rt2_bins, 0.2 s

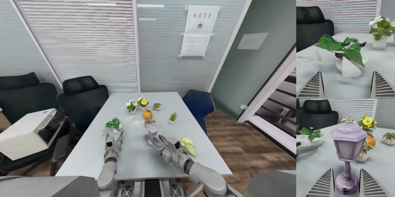R 224 -35 86, 77 49 -41, 53 -85 0, 59. L 325 284 24, 94 23 -26, 23 -97 -1, 108. Base. Camera -117 25 632, 85 -1 -53, -2 -100 0

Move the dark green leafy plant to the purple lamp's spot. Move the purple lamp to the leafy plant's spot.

0 141 136 122 127 127 127 138 148 132 128 129 127 128 32 128 128 128
